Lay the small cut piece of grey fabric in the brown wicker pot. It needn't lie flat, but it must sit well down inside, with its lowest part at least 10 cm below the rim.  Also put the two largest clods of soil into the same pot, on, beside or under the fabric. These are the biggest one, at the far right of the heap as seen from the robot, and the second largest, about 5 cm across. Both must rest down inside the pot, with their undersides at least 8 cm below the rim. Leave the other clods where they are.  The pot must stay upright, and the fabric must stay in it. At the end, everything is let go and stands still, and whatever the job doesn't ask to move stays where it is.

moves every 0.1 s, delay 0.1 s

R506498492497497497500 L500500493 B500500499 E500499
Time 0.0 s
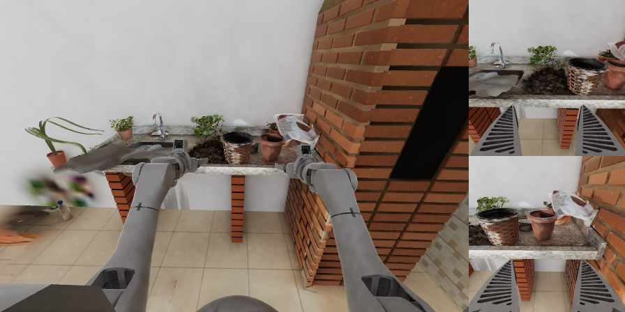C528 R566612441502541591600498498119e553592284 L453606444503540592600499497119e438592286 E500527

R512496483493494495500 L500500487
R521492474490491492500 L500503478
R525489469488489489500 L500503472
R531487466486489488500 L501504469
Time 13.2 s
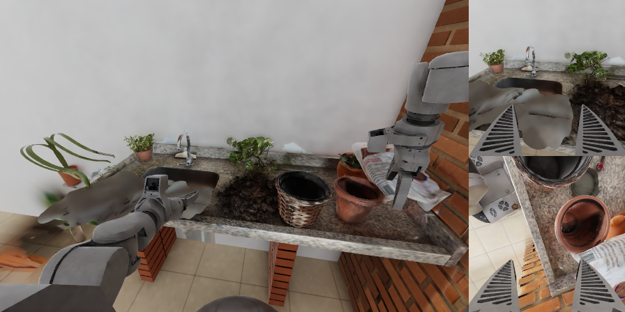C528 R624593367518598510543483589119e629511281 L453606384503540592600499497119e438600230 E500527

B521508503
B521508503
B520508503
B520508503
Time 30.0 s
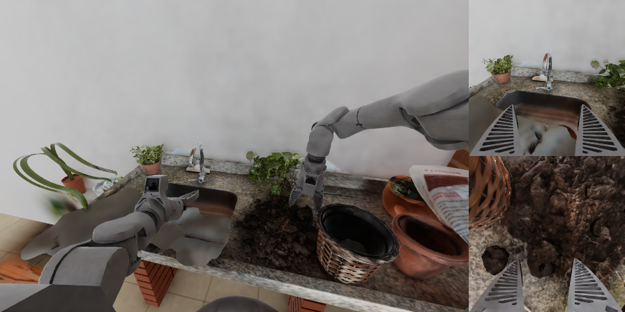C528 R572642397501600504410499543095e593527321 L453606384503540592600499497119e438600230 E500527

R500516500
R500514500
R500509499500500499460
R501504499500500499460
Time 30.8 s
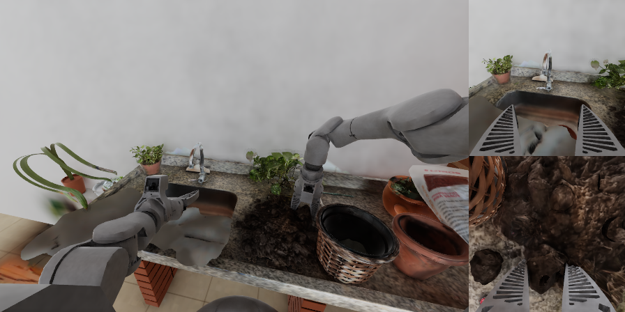C528 R572648398502600504409500542068e590533322 L453606384503540592600499497119e438600230 E500527

R501501498
hold
hold
hold
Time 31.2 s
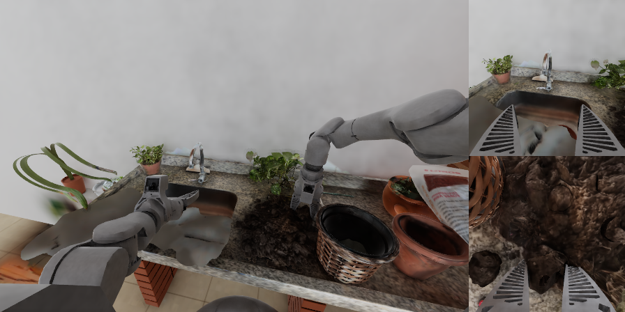C528 R572649397502600505410500543068e591533321 L453606384503540592600499497119e438600230 E500527

hold
R501488499
R501477499
R502458503500505500490
R505445505500510500490
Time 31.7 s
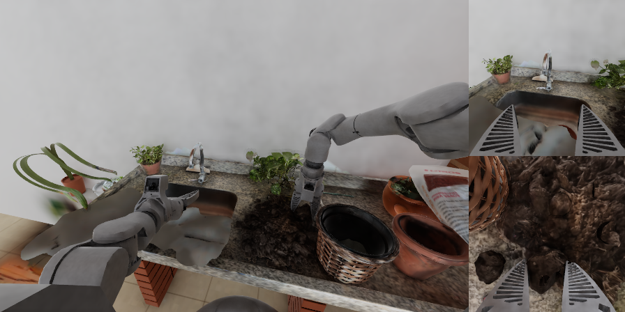C528 R572644396502600503410500543068e593529321 L453606384503540592600499497119e438600230 E500527

R507435505501515500490
R506431504501518500490
R510431497502521500490
R512433490502523500490
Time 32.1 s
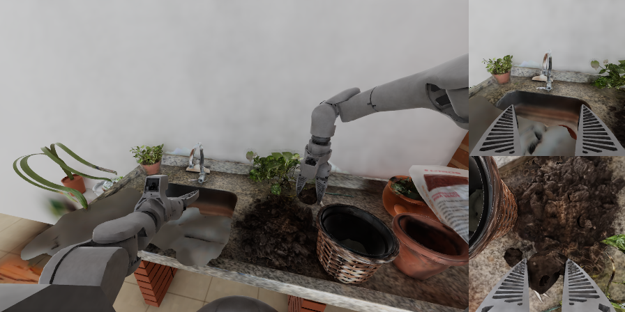C528 R574621395503600502421501561068e599515318 L453606384503540592600499497119e438600230 E500527

R518443477501525499490
R520452469501527499490
R522466458501527499490
R523475452501527499490e527463457
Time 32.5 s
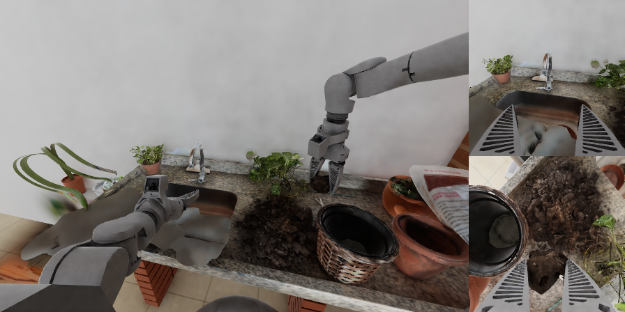C528 R580602385505600501447502584068e609500307 L453606384503540592600499497119e438600230 E500527

R523484445501527499490e526468454
R523486447503526499490
R520491448503524500490
R518494450502523500490
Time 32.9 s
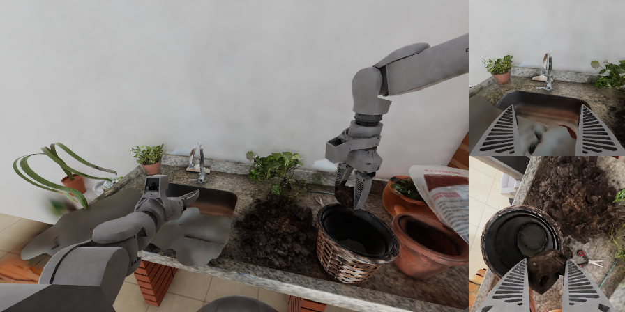C528 R590598362508600499481502598068e619491291 L453606384503540592600499497119e438600230 E500527

R512495465502516500490
R507497478501510500490
R502498490501505501490
R500499496
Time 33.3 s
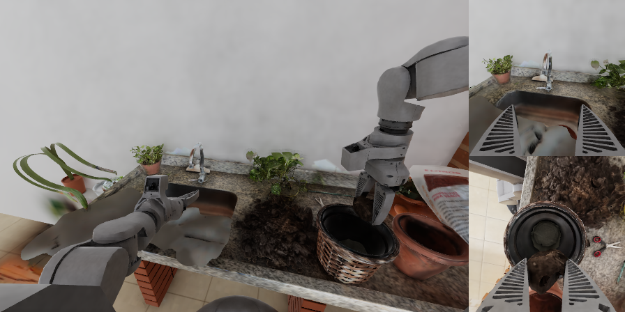C528 R595597350508600500500500600068e625490280 L453606384503540592600499497119e438600230 E500527

hold
R501500498
R501501497
R500500498
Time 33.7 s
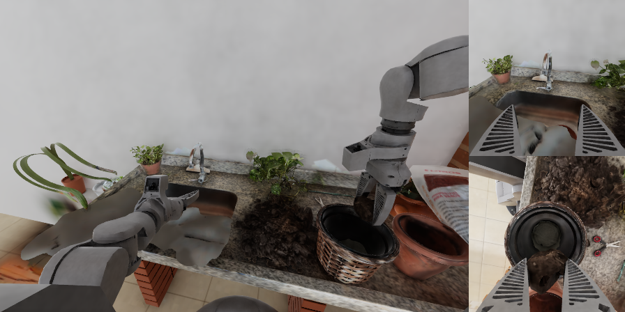C528 R595597349508600500501500600068e626490279 L453606384503540592600499497119e438600230 E500527

Re498496501
hold
hold
hold
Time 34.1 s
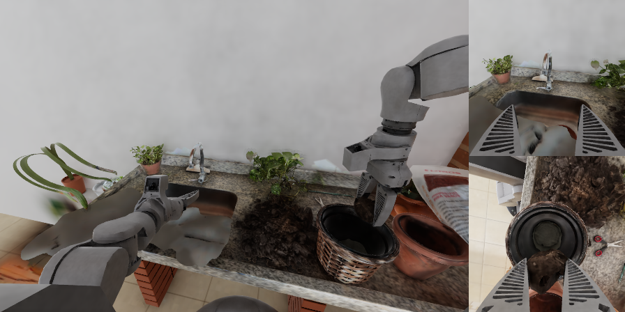C528 R595597349507600500501500600068e625490278 L453606384503540592600499497119e438600230 E500527

hold
R500512500
R499525500501500502490
R498544496501501504490
R497555496503500505490
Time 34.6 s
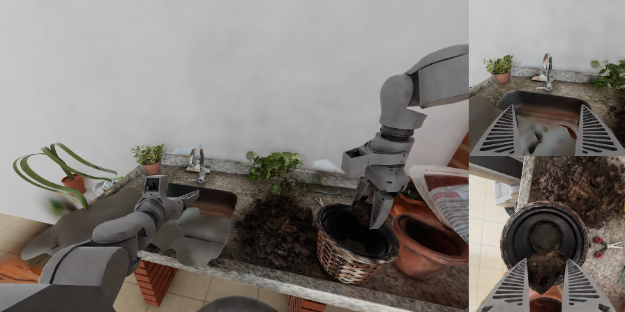C528 R594603350506600502502498600068e626493278 L453606384503540592600499497119e438600230 E500527

R497561494502500504490e512546496
R496562494501500504490e509547499
R496558493
R498552493
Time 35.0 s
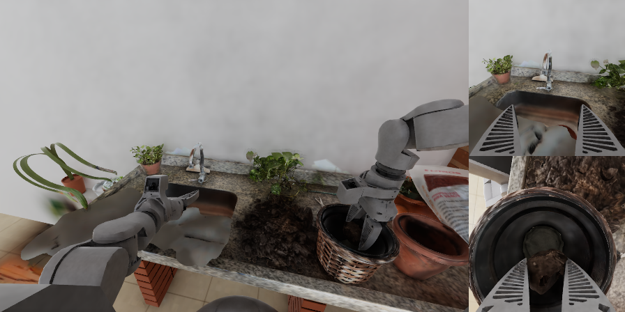C528 R594625350501600506502494600068e630507277 L452606384503540592600499497119e438600230 E500527

R499538495
R499528493
R499518497e499513505
R499515498e500512503
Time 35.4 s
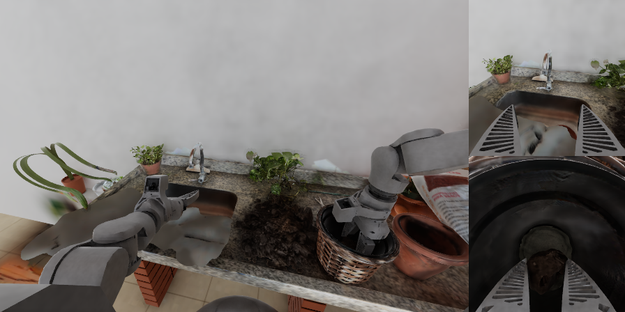C528 R594638349500600506502494600068e630513280 L452606384503540592600499497119e438600230 E500527

R500510497499500500514
R500505498499500499511
R500501502500500500510
hold
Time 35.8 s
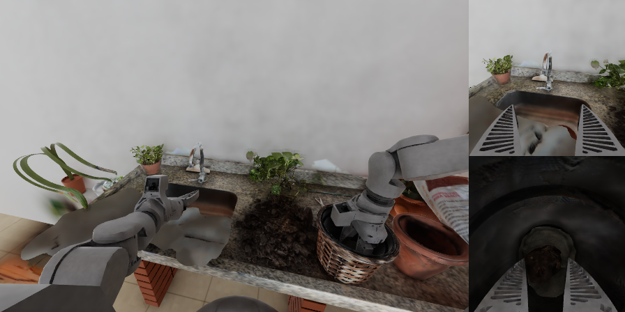C528 R594641348500600505502495600076e630515281 L452606384503540592600499497119e438600230 E500527

hold
hold
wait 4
R499486499
R499473499
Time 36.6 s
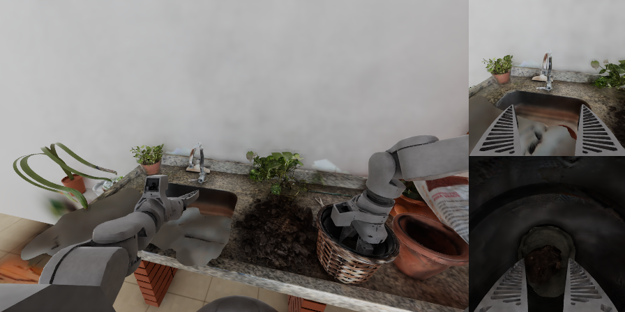C528 R593641348500600505502495600077e630515281 L452606384503540592600499497119e438600230 E500527

R498455501501504499500
R497443501500508499500
R493438503499512499500
R492435508500514499500
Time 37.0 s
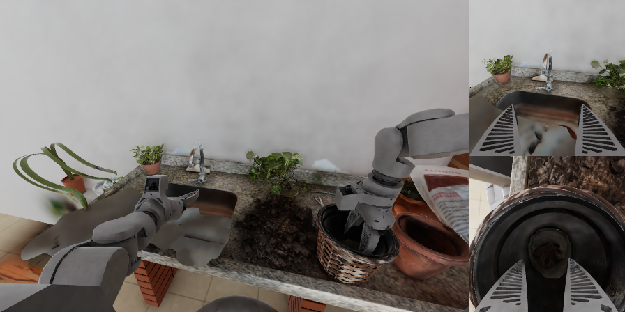C528 R592624346500600503510497599077e630510279 L452606384503540592600499497119e438600230 E500527

R494443522500517499505e488478522
R496451535499521498505
R501475545497521498500
R503492552496520497500
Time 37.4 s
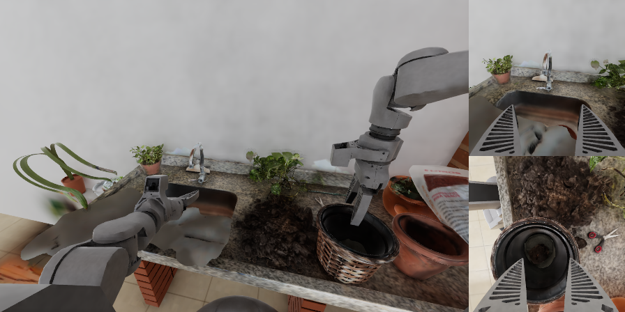C528 R588601358501600502535497594080e623502289 L452606384503540592600499497119e438600230 E500527

R504502555496519497500
R503506557496518497500
R504513554497519498500
R503518552497519498500
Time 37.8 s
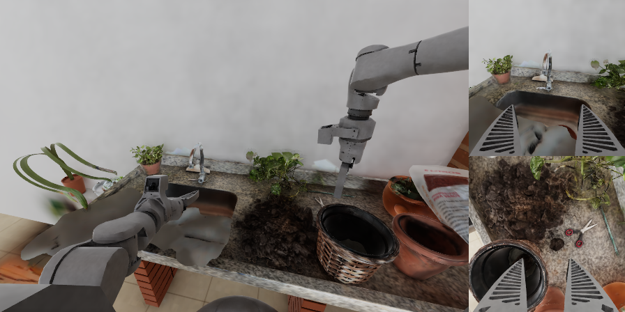C528 R590600382504600498560499580080e607503309 L453606384503540592600499497119e438600230 E500527

R507529529497517498500
R510539513498514497500e470531520
R512547494498512497500e490526507
R516548487499510497500
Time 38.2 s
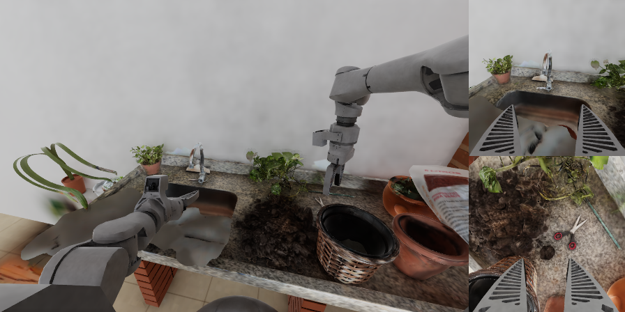C528 R593611392505600494576500565080e593514321 L453606384503540592600499497119e438600230 E500527

R510540486498506499500
R507531490498503500500
R501516497
R500506498
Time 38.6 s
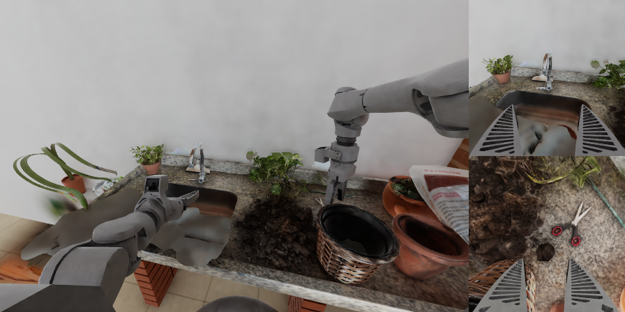C528 R597625388506600492581500559080e594522321 L453606384503540592600499497119e438600230 E500527

hold
hold
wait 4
R502513499
R503526498
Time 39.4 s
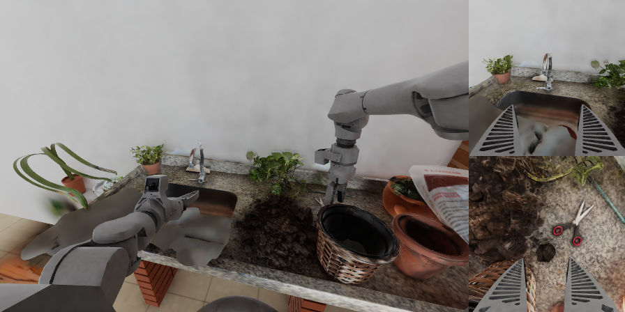C528 R597626388506600493581500559080e594523321 L453606384503540592600499497119e438600230 E500527

R504538495
R504543495500500500500
R504535495
R503524495
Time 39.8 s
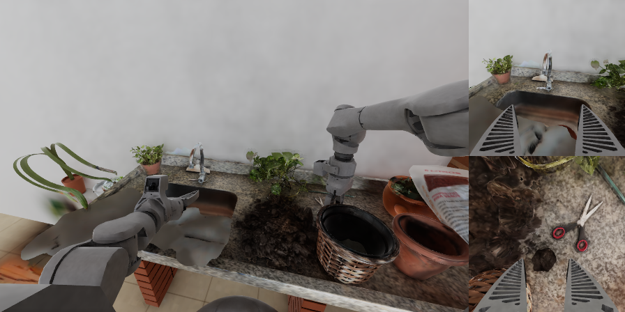C528 R598640388506600493581499559080e594530321 L453606384503540592600499497119e438600230 E500527

R502517497
R501515498
R500510499500499500460
R499505499500499500460
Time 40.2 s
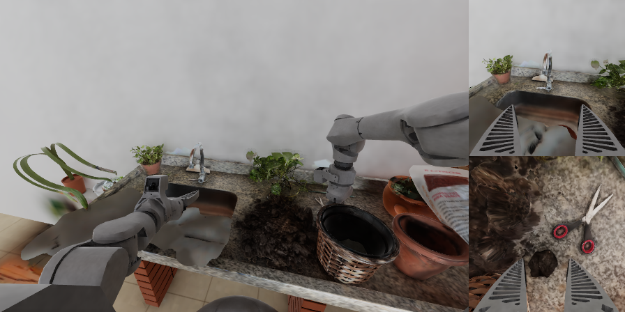C528 R599646387506600493581499559072e593535320 L453606384503540592600499497119e438600230 E500527

R499502499500500500460
R500501499500500500460
R500501499500500500460
R500501499500500500460
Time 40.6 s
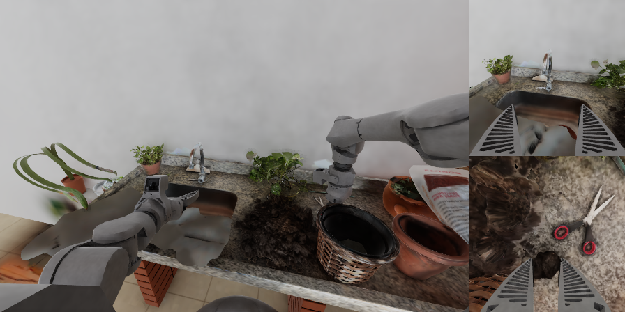C528 R599647387506600493581499559049e593535320 L453606384503540592600499497119e438600230 E500527

hold
hold
hold
R500488500
R500476500
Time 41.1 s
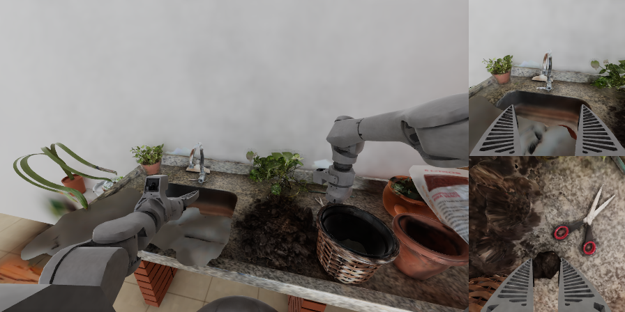C528 R599646387506600493581499559049e594534320 L453606384503540592600499497119e438600230 E500527

R502457503500495500490
R504445504500491500490
R504433509502487501490
R504429511502485502490
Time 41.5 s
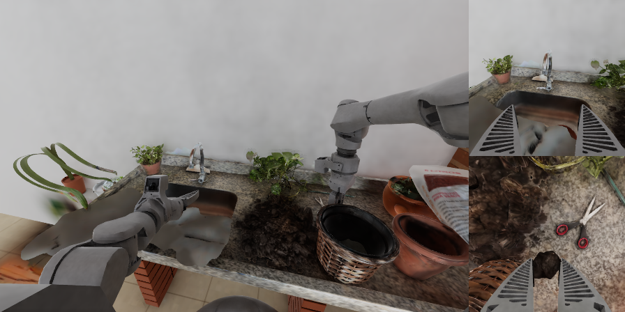C528 R598630386505600492575501566049e598523319 L453606384503540592600499497119e438600230 E500527

R502428505503483502490
R498430498503481502490
R489446479503477502490
R483461464503475502490
